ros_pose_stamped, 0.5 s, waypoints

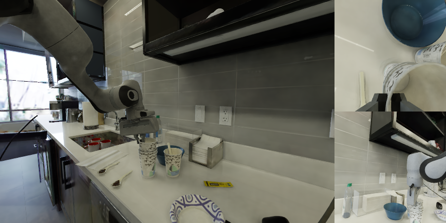R 556 111 159, 6 -17 -98, 36 -91 18, 4. Camera 170 -403 360, 74 66 -9, 67 -75 0
pose: {position: {x: 0.5564, y: 0.1110, z: 0.1587}, orientation: {x: 0.978, y: 0.186, z: 0.014, w: 0.090}}
gripper: {position: 0.0037}

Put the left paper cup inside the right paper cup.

pose: {position: {x: 0.5534, y: 0.1084, z: 0.1476}, orientation: {x: 0.980, y: 0.172, z: 0.017, w: 0.098}}
gripper: {position: 0.0059}
